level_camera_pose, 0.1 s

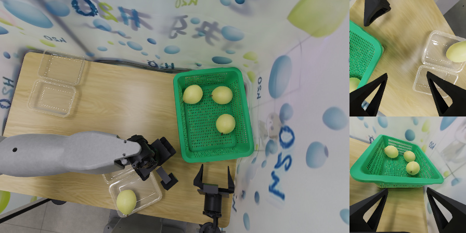R 149 735 -89, 16 36 92, 95 -29 -5, 89. L -54 696 -55, 16 97 -17, -77 2 -64, 90. Camera 842, 0 99 14, 100 0 0
R537684228516536592595471495089 L487674236516597483423502436090

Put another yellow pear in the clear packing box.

L493673243520597485426505432090
